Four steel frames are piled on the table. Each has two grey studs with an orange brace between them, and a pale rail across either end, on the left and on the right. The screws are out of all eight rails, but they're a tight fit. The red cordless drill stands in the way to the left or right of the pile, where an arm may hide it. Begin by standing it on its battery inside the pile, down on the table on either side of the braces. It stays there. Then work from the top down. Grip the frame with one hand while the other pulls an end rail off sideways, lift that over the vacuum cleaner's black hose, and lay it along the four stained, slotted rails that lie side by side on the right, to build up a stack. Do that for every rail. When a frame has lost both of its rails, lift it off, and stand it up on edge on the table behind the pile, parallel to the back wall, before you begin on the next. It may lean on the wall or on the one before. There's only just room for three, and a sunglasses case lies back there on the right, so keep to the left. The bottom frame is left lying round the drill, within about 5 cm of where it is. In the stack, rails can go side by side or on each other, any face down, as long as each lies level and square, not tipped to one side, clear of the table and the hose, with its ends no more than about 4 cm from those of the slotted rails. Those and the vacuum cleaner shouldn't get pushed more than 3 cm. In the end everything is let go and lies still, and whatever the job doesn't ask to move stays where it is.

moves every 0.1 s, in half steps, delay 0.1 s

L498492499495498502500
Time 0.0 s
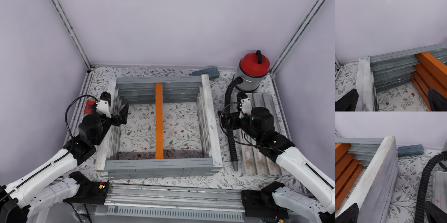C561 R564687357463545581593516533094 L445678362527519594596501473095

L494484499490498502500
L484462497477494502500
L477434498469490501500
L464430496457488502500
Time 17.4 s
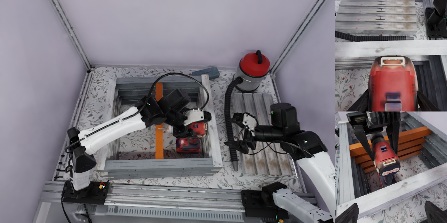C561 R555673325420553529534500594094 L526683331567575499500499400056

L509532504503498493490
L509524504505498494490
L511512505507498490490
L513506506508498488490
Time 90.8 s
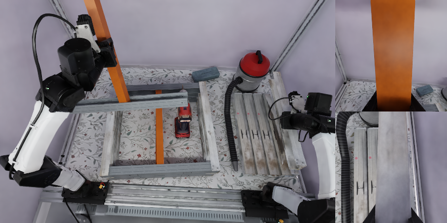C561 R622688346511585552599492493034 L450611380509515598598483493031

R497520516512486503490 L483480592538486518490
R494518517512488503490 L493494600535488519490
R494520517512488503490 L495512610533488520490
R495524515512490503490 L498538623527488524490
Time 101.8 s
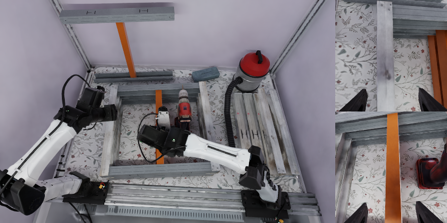C561 R490696339484573566599515507068 L433693357511584554599486501069

R507496537508504497500 L485530471483498508500
R507496537506504496500 L489520481489498506500
R507498537506504496500 L492514489493498506500
R506502534506504496500 L497506496
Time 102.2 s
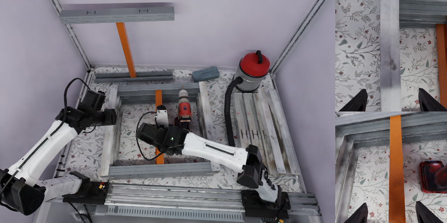C561 R488696342483572567598516507068 L432697353508588547599489503069

R508500530506504496500
R510498527504504495500 L498500504
R514496522505504494500 L499498506
R517494521505504494500 L500498504
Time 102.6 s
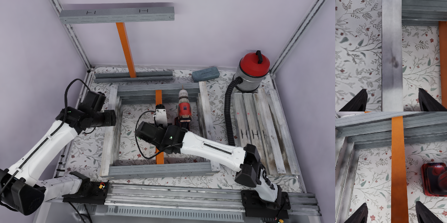C561 R487697343483572568598516508068 L431697352507588546599490503069

R517492519505504494500 L500500504
R517492519504504495500 L500498504
R517492519504504495500 L503498504
R516492514504504495500 L503496504
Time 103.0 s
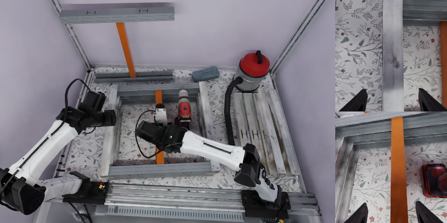C561 R487698344484572568599516507068 L431698352506588546600491504069

R510492507504504497500 L503496504
R506494501 L501496503
R504498497 L501496503
R504502497 L501496503
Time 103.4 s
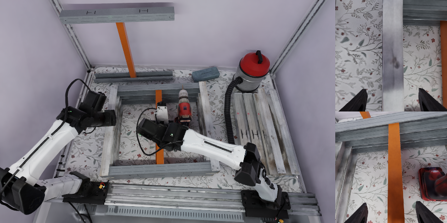C561 R489696346485571569599515506068 L431698352506589546600491504069

R502502496 L501496503
R500502496 L503496504
R499502497 L503496504
L501496503
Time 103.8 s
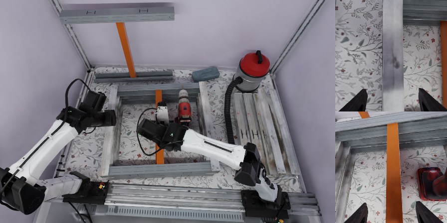C561 R489697346486571569599514506068 L431698352506589546600491504069

L501496503
L501496503
L503496504
L501496503
L502496501
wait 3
R498512499499500497500 L501508503497500501500
R498522499497500496500 L501518503495500502500
R497544501495500491500 L503540504486500507500
R496562503494500489500 L503560504478502509500
R496576503493500486500 L503574504474502512500
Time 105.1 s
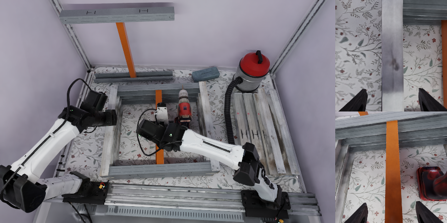C561 R489699346488572569599512506068 L432700353505590544600492504069

R497580501494500484500 L501576503473500511500
R497568501495500487500 L502560501478500509500
R498556499496500489500 L499550497482500509500
R500534500496500494460 L500528496489502506460
